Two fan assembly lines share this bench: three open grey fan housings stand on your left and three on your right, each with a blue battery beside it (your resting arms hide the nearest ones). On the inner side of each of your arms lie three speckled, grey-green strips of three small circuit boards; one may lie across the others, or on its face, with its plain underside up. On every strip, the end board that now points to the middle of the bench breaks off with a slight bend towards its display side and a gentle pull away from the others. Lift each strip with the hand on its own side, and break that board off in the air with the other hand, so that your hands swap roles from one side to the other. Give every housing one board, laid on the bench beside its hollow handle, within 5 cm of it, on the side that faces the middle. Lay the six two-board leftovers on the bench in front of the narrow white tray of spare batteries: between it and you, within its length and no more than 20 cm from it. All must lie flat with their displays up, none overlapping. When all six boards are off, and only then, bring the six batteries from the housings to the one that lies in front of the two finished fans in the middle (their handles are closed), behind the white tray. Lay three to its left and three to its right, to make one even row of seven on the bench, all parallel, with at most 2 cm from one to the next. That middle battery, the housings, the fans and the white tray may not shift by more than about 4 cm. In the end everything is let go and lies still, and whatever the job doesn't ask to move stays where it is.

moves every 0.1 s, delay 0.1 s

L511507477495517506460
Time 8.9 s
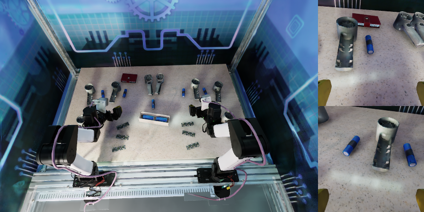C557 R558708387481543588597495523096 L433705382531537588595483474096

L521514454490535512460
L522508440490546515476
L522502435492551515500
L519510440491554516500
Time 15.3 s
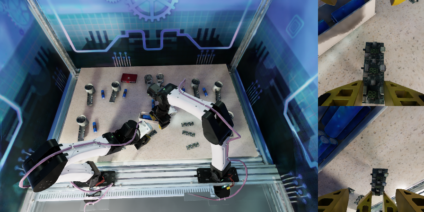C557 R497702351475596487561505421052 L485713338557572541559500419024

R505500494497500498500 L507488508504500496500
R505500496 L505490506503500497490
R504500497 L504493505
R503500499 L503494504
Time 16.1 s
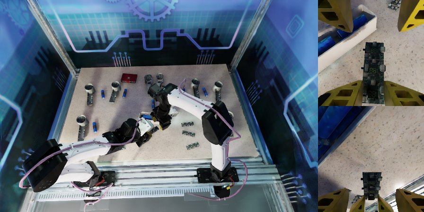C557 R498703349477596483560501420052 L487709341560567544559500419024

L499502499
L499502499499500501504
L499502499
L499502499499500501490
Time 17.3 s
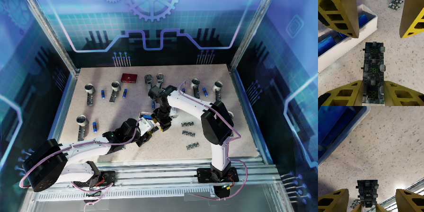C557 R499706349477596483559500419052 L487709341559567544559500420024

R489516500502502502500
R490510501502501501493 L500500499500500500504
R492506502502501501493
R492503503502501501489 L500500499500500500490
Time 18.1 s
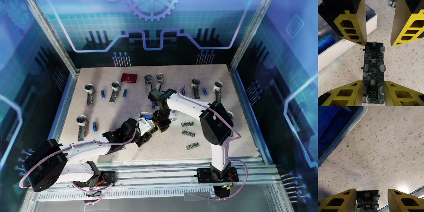C557 R498710348476596484558501419032 L487710341559568544559500420024

R495502501501500500494
R497502501500500500487 L500499500500500499504
R499502500500500499490
R505502502503501493492 L501499500501501499490
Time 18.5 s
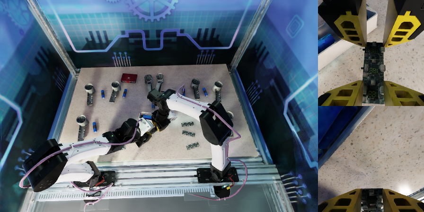C557 R497710348475596485558502418024 L487710341559568544559500420024

R510503504507502486493
R512501506510502482493 L501499500501500499504
R514499507512502479490 L502498501
R515498508512502479490 L501497501501500499490
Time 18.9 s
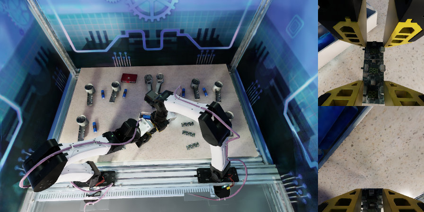C557 R496710348485599493558503419024 L486710341558569543559500419024

R516498509512502479490 L500498501
R515498510511501482490 L500498500501500499504
R515498510510500484490 L499498499
R517499512507499488490 L501496495502504498490
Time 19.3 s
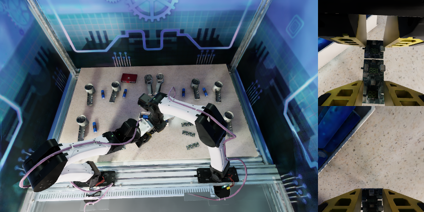C557 R496709348497600502559503419024 L486710341558569543559500419024

R520500513504499492490 L503495491502508497490
R534495520502503494490 L499499500505517496504
R549490528501507494490 L497503508506525495500
R567487539500511496490 L487515525506525496490
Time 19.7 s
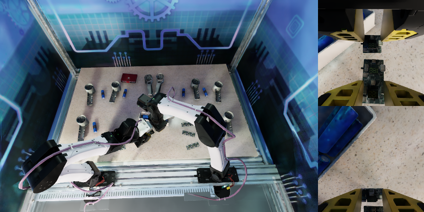C557 R499709351500600504557503418024 L485710342562567542555502416024

R578483541500513497490 L480529532504524498490
R582482541500513499490 L485535522501516500504
R581483539500513500490 L495527513501509498500
R580487535499513501490 L506515502501507497490
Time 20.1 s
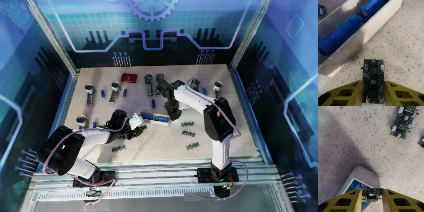C557 R525708369502600502537502407024 L475722353565568535546502411024

R577489533498513501490 L505514497499505498490
R575489534498513502490 L503513492497504499504
R571489536498514503490 L501512490496504500500
R571494536497514503490 L500510489496504500490
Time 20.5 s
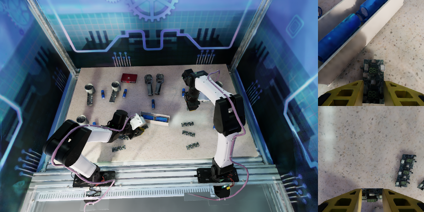C557 R551705383502600503517502401024 L477723355566566536545503411024

R571498534495515504490 L500510488495504500490
R569500535497515504490 L500510488495504500514
R567502537498516504490 L500510488495504500511
R549507526499512504490 L497504476491508503507
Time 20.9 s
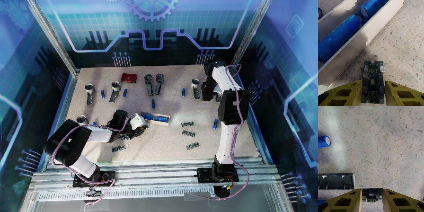C557 R574706399500600503495503400024 L477723354567566535544503410035

R532511517499509503490 L494496464487512506500
R514508502498504503490 L483473462490522502500
R504502500 L476451467494530496500
R502497499 L454456473497532494500
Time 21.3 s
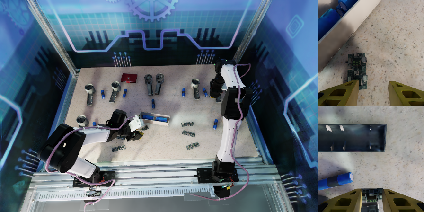C557 R582710403499600502487502401024 L475719348569569523533499406035

R502497499 L439474468496532496500
R501497499 L430496456493535498500
R502497499 L433505449492538499500
R502497499 L450510460493532498518
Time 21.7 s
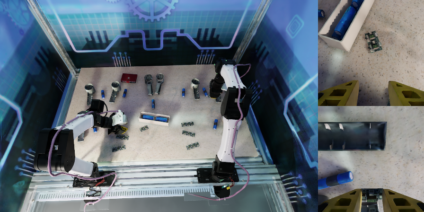C557 R582710403498600502487502401024 L451713349572569508508503400035

R502497499 L461509475496524497518
R502497499 L480502480496516496509
R502497499 L494497480495511497500
R502497500 L501493479493507498500
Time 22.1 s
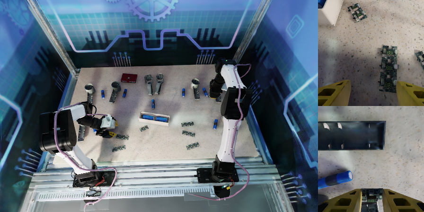C557 R582710403497600502487501401024 L441717347573568498491507401052

R501498501 L501493481491504499500
L501493483489502499500
L501494483489501499500
L501495484489500499500
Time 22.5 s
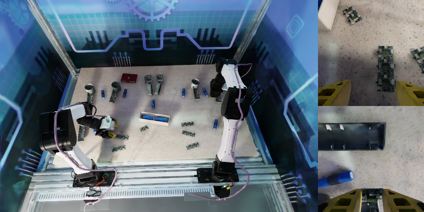C557 R582710403497600502487502401024 L441716346573568496487509401052

L501496483489500499500
L501497486491500499500
L501497490493500499500
L500498493495500500500
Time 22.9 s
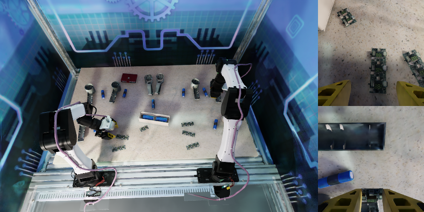C557 R582710403497600502487502401024 L441715343574567492486503401052

L500498496
hold
hold
hold
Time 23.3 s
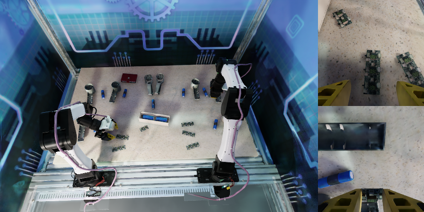C557 R582710403497600502487502401024 L441715342574566489486499401052

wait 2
R504509504501500499490 L502512504503502500500
R507517508503501499490 L505524507504505500500
R508527508503502499490 L505527507504505500500
R508536506 L504525505504504500500
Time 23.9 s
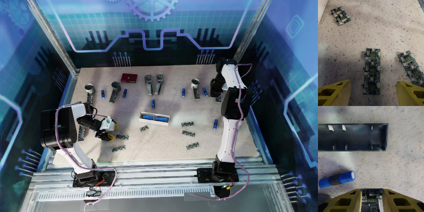C557 R583711404497600504487503401024 L442719342574566487485497401052

R505538503 L504519504505503501500
R503537502501501500490 L503517501504502501500
R501531501500500500490 L504516498503502500500
R501526500 L504516496
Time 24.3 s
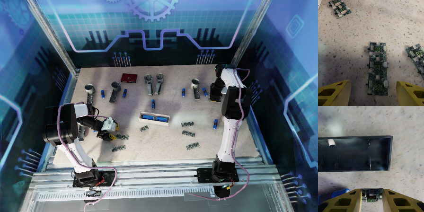C557 R584719403497600502486502401024 L442722344574566487484499401052

R501519500500500500490 L504513496
R501514499 L504510496501502500500
R501511500 L503508497
R501510499 L503508497
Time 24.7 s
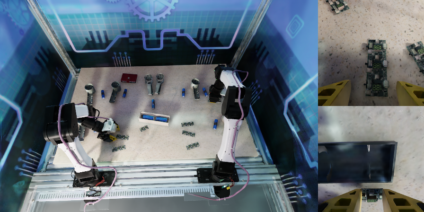C557 R584722403497600502486502401024 L442724343574566487484498401052

R501510498 L503507497
R501510498 L503506497
R501508499499500500514 L503505497502501500494
R500504501500500500509 L502503498501501500494
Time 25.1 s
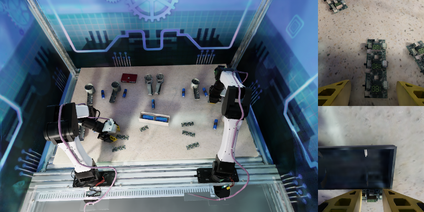C557 R585724402497600502486501401027 L442725343574566487483500401050

R499488493496500500505 L502503498500501500489
R497471484492501501500 L501503497499501501492
R493450487495500501500 L499503497499500501489
R490434493499500501500 L498503498499500502493
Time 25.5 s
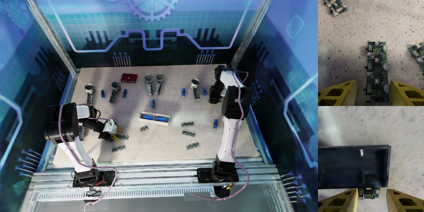C557 R584720402496600499486499401033 L443725343575565487483501402036

R467439486503493503500 L498502498499500502481
R446446478505486505500 L497502499499500502484
R426458463504482507500 L499489496495498502492
R417466458504481508500 L500475492491496501493
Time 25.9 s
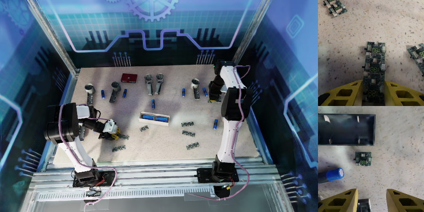C557 R573708396494600500496500400033 L443725343575565487483501401025

R419474457503482508519 L500455504495486502493
R422478459504483509519 L501436518500477501490
R424479461504484509510 L524440523506468500490
R423479459503484509500 L546455519506463497490
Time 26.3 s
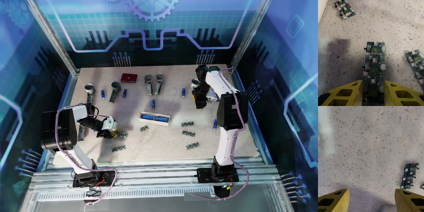C557 R551706382488599496516497401051 L442717344571570496494500400025

R423478460503485509500 L564472515504457493490
R423479458502486509500 L567476525506451491490
R424480457501486509500 L577472530506445487490
R424480457500485510500 L591465527507440481490
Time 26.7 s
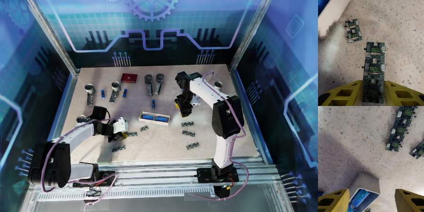C557 R526704368483598491537498407051 L458715340564575515522501402025

R430484459500485510500 L588467518507449482490
R435488461500485510500 L579470510506458483490
R451491471500488508500 L554470512505471483490
R465495479500492505500 L527473519504482485490
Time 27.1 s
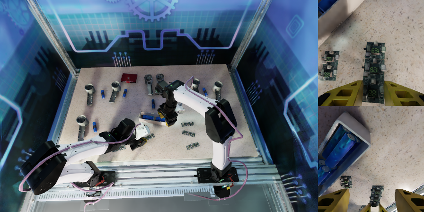C557 R503703352479597485558500418051 L483717334555576534550502413025

R480495490499497503500 L514470524505488486490
R488495497 L516470518506494487490
R492493500 L516471516506497488490
R492490501501501503500 L516471515506498489490
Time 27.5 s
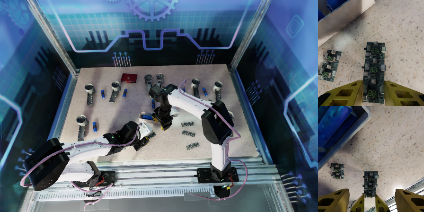C557 R500705349479596483561499421051 L483717337553575539558502418025

R492490501501501503500 L517471514506499489490
R492490501501501503500 L517471514506499489490
R494491501501501503500 L516472513506500489490
R496493499 L514475512506500491490
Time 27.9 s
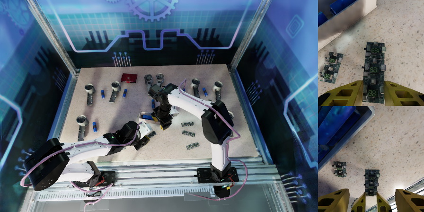C557 R499703350477596484561501420051 L484714339555573541559501419025

R498496498 L510481508504500493490
R498496499 L506487504502501495490
R499496499 L503493501
R500497500 L501498499
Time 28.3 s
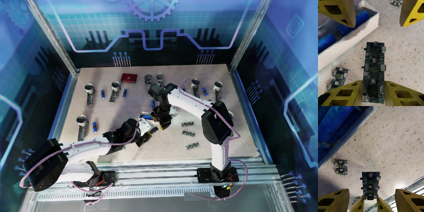C557 R498703350477596483560501420051 L486710342558568545560501420025

R500497500 L502500497
R500497500 L501501497
R501497500 L501501498
R501498500
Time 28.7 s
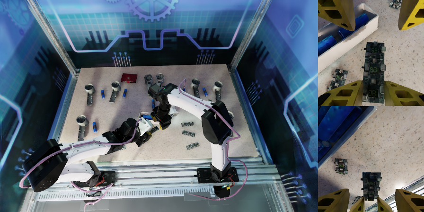C557 R498703350477596483560501420051 L487710341560567544559500419025

R501498500
R501498500
R500498500
R500498500
hold
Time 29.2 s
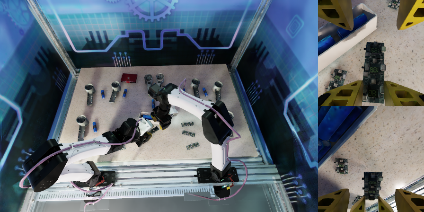C557 R498703350476596484560501420051 L487710341560567544559500419025

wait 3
R496505502501502501500
R492511503502504502500
R491519501502505502500
R492528497501505500500
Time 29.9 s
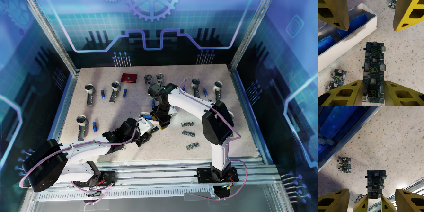C557 R496703351474596486559504419051 L487710341560567544559500419025

R496528494499504499500
R498524494498503498500
R501518496498502498494
R503515496498502497494
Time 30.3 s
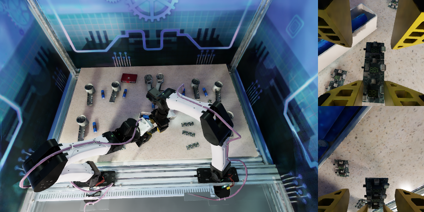C557 R495708349474596486557504418050 L487710341560567544559500419025

R504514496498501497489
R504514496498501497492
R505513497498501497490
R505513497498501497493
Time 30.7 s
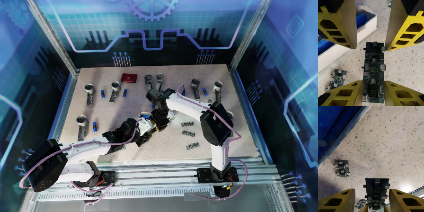C557 R495708349474596487557504418035 L487710341560567544559500419025

R505513497498501497491
R504511498498501498494
R503508499499501498487
R502506500499500499490
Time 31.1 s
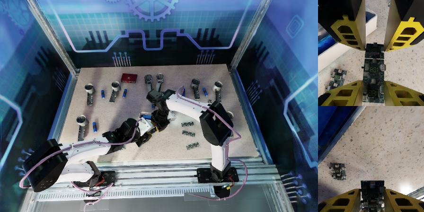C557 R496710348475596485556502418022 L487710341559568544559500419025

R506505503503501492495
R512505505507502486500
R514504506510502481500
R514501507512502478500
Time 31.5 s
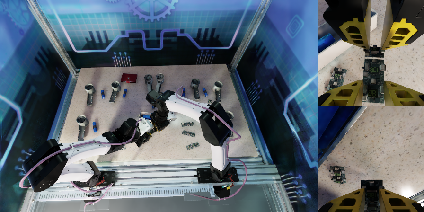C557 R496710348479597489556503417017 L487710341559568543559500419025

R514498507512501478500 L500498500
R514497507512501479500
R513497508511500482500 L499499499
R511497508509500484500 L498499498
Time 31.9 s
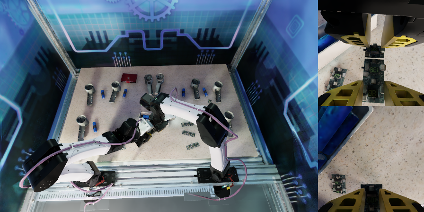C557 R497710349496600502557504418017 L486710341559568543559500419025

R511497509506499489500 L500497495502503499490
R513497510503499493500 L501496492502506499490
R528493506501502496500 L495502489504515497490
R542489502500505497500 L489509486505523496490
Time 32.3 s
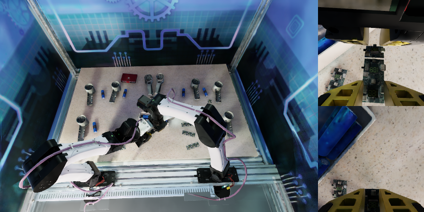C557 R498710350501600506557504418017 L487709340561567542556501417025

R564486497499508498500 L479522490505523497490
R573479495501509501500 L476529492504521498490
R577480493501509503500 L483531493502513499490
R576485492501508503500 L490533493500506500490
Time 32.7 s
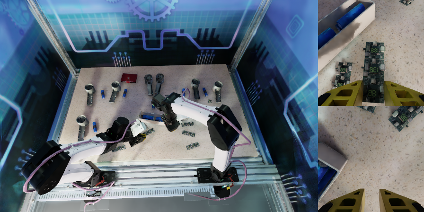C557 R522708348504600503545501411017 L479716342567565536545503411025

R575491490500506503500 L495529489498504501490
R574494488499505503500 L496525489497503501490
R573494488499504504500 L496517489497503501490
R572494488499504504500 L495514488497502501490
